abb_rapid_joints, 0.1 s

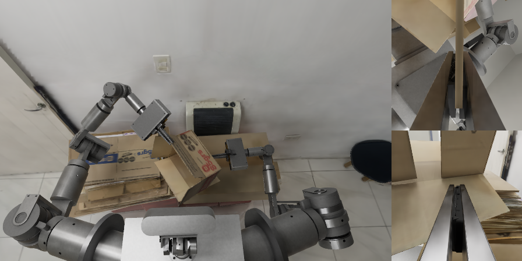R joints 111 -80 -75 -75 86 96 -82, 397 -144 268, -9 100 -3, 100 9 0, 0. L joints 11 77 -39 -67 -130 89 -89, 357 57 538, -71 -65 -26, 43 -70 57, 2. Camera -105 -32 1431, 50 -2 -87, -3 -100 0
T_ROB_R: MoveAbsJ [110.8,-79.5,-74.9,-75.4,85.9,96.2,-82.4], vmax, fine, tool0;
T_ROB_R: g_MoveTo 0.0;
T_ROB_L: MoveAbsJ [10.8,76.9,-38.9,-66.9,-130.2,89.5,-89.3], vmax, fine, tool0;
T_ROB_L: g_MoveTo 1.7;

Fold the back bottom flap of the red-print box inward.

T_ROB_R: MoveAbsJ [109.1,-78.9,-75.0,-66.1,85.9,95.3,-92.8], vmax, fine, tool0;
T_ROB_L: g_MoveTo 0.0;
